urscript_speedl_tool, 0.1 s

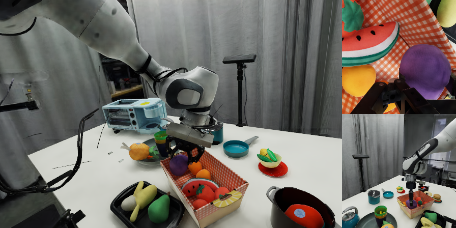R -31 371 528, -39 92 2, -89 -38 26, 57. Camera 464, -5 31 95, 99 16 0

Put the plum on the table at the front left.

speedl(in_tool([0.012, 0.094, -0.173, 0.00, -0.03, 0.04]), a=5)
rq_move(205)
